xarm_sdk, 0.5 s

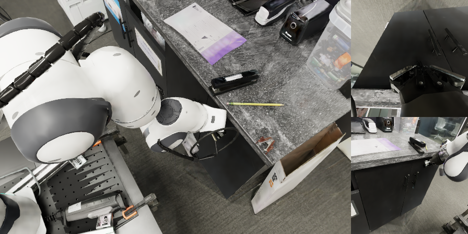R 700 -6 -103, 61 -1 -79, 1 100 0, 0. Camera 367 -263 706, 22 39 -89, 87 -49 0
arm.set_servo_cartesian([699.6, -6.2, -102.6, -179.9, 37.6, 179.4])
arm.set_gripper_position(1)

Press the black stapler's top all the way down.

arm.set_servo_cartesian([647.8, 8.2, -18.3, -180.1, 34.2, 180.7])
